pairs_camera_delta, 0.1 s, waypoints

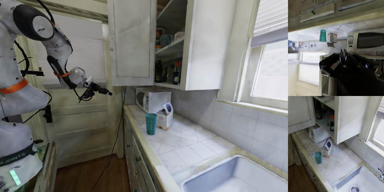R -296 -18 810, 90 41 14, -5 -21 98, 10. Camera 415, 1 -98 -19

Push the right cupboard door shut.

position x=-31 y=-46 z=+15 rotation rx=-1.0 ry=-0.2 rz=+2.9 grip=-9
